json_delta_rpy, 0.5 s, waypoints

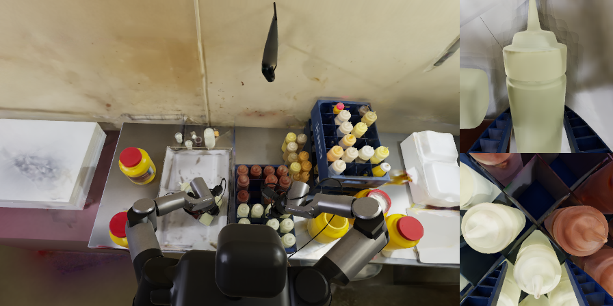R 342 -194 151, 15 17 -97, 76 -65 0, 71. L 345 116 38, -4 -9 -99, -45 -89 10, 55. Camera 4 28 1359, 47 0 -88, 4 -100 2

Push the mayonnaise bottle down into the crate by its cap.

{"right": {"position": {"x": -0.6, "y": 5.1, "z": 119.6}, "rotation": {"roll": -0.4, "pitch": 0.2, "yaw": 0.2}, "grip": 0.70}, "left": {"position": {"x": 0.2, "y": -2.9, "z": 117.1}, "rotation": {"roll": -23.9, "pitch": -9.1, "yaw": -14.0}, "grip": 0.13}}
